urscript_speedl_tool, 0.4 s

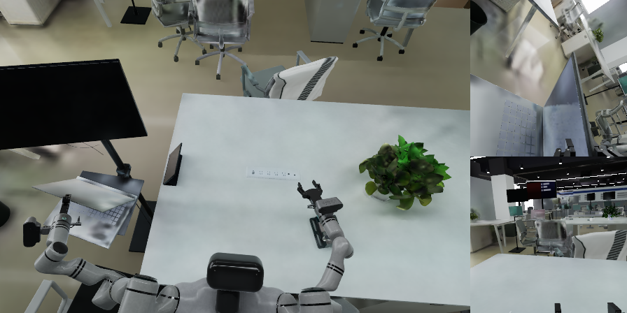R 349 1089 586, -22 26 94, 98 3 21, 64. L -640 1034 476, -35 49 80, 23 -78 58, 24. Camera 1321, 2 83 56, 100 -3 0

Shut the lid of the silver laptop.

speedl(in_tool([0.000, 0.000, 0.000, 0.00, 0.00, 0.00]), a=5) # right
rq_move(0) # right
speedl(in_tool([0.004, -0.141, -0.005, -0.34, 0.00, -0.24]), a=5) # left
rq_move(185) # left
